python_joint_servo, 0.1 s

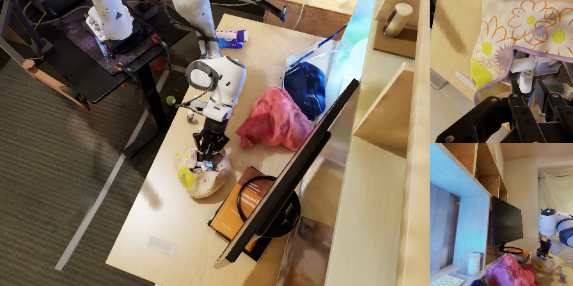R joints 25 56 -40 -93 -15 152 43, 725 -209 102, 18 -63 -76, 50 72 -48, 23. Camera 1074 -530 1138, -31 33 -89, 74 67 -1
arm.servo_j([0.430, 0.981, -0.702, -1.627, -0.266, 2.653, 0.745])
arm.gripper.move(0.023)

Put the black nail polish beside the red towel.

arm.servo_j([0.387, 1.032, -0.680, -1.545, -0.245, 2.627, 0.738])
arm.gripper.move(0.024)
